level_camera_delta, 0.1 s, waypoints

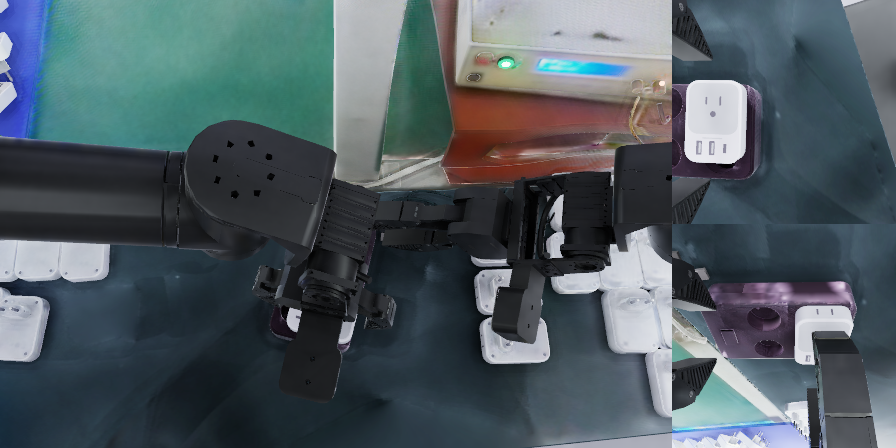R 57 671 224, -74 64 18, -63 -76 15, 46. L -14 676 120, 0 100 0, -97 0 24, 103. Camera 757, 0 95 32, 100 0 0

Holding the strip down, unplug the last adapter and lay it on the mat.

R500501500499500499501 L500500500499500499499
